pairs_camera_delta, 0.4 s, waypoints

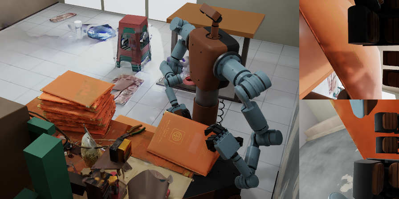R 152 105 1860, -12 -26 -96, -69 -67 26, 16, tips -73 -80 102, -70 -101 105, -50 -118 107, -14 -82 62, 5 -92 53. L 323 184 1657, -37 16 91, -79 -57 -22, 46, tips -73 75 107, -78 131 114, -55 142 112, -12 82 61, 8 92 53. Camera 1221, 0 -83 -56

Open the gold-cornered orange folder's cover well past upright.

R: position x=+5 y=-4 z=+30 rotation rx=+2.1 ry=-3.5 rz=+5.3 grip=+2 index index_x=+0 index_y=+0 index_z=+0 ring ring_x=+0 ring_y=+0 ring_z=+0 little little_x=+0 little_y=+0 little_z=+0 | L: position x=-40 y=-17 z=-83 rotation rx=+22.5 ry=+2.1 rz=-11.0 grip=-4 index index_x=+1 index_y=-2 index_z=+0 middle middle_x=+1 middle_y=-2 middle_z=+0 ring ring_x=+0 ring_y=+0 ring_z=+0 little little_x=+0 little_y=+0 little_z=+0
